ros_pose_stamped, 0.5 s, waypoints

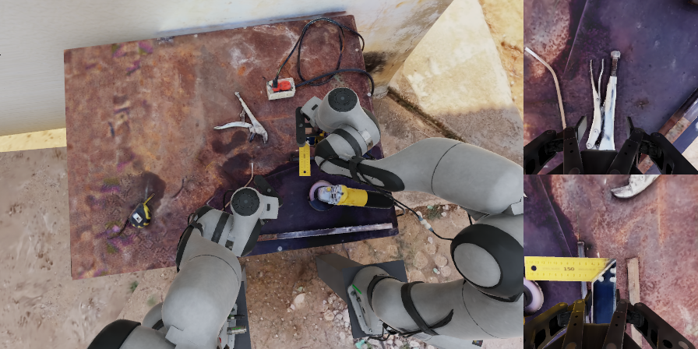R 540 -158 76, 0 0 -100, 99 -11 0, 39. L 325 104 28, -1 -1 -100, -83 -55 1, 66. Camera 274 74 1086, 16 -2 -99, -13 -99 0
right_pose: {position: {x: 0.5396, y: -0.1582, z: 0.0757}, orientation: {x: -0.746, y: -0.666, z: 0.000, w: 0.000}}
right_gripper: {position: 0.0388}
left_pose: {position: {x: 0.3248, y: 0.1038, z: 0.0284}, orientation: {x: 0.881, y: -0.472, z: 0.000, w: 0.008}}
left_gripper: {position: 0.0657}

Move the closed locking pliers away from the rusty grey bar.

right_pose: {position: {x: 0.5396, y: -0.1586, z: 0.0760}, orientation: {x: -0.748, y: -0.664, z: 0.000, w: -0.001}}
right_gripper: {position: 0.0000}
left_pose: {position: {x: 0.3316, y: 0.1032, z: 0.0169}, orientation: {x: 0.881, y: -0.474, z: 0.000, w: -0.002}}
left_gripper: {position: 0.0663}
